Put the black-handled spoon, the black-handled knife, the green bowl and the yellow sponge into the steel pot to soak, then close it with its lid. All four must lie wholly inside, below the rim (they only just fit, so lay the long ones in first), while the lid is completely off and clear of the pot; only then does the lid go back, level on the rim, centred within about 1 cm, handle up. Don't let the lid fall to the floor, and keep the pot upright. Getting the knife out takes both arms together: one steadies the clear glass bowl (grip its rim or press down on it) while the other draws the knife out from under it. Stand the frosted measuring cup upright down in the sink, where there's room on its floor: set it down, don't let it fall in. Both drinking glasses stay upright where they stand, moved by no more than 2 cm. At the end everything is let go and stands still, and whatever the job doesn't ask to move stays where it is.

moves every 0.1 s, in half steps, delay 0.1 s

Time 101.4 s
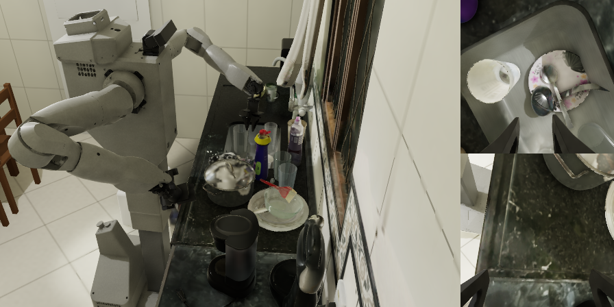C534 R455769566529582550594466502089e362662497 L523783721489595471414506551029e448698801

done
